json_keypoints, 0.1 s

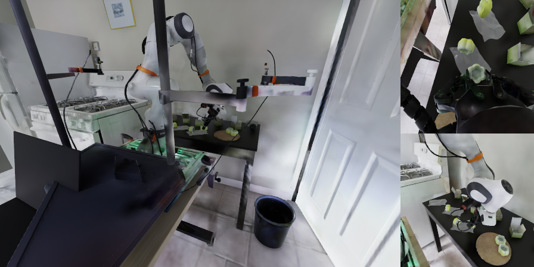R 412 -98 45, -10 47 -88, 97 22 1, 46. Camera -618 -512 446, 85 37 -38, 40 -92 0
{"arm": {"points": [423.6, -154.9, 150.4, 380.2, -105.7, 44.8, 444.2, -91.0, 45.7]}}

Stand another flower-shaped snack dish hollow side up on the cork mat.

{"arm": {"points": [434.9, -221.3, 189.8, 407.3, -165.6, 86.4, 432.0, -159.6, 86.2]}}
